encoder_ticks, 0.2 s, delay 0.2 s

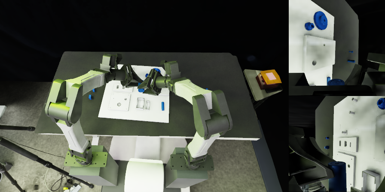R joints 17 95 56 -3 -42 47, 325 -7 126, 33 80 -51, -1 -54 -84, 48. L joints -15 102 65 -6 44 -46, 363 7 127, 33 -80 -50, 1 -52 85, 30. Camera -172 -42 878, 52 3 -85, 3 -100 -1
2240,3127,2682,2010,1574,2583,48,1875,3214,2787,1981,2545,1524,30

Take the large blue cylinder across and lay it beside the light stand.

2199,3076,2676,1938,1545,2545,48,1937,3204,2811,1841,2524,1637,0
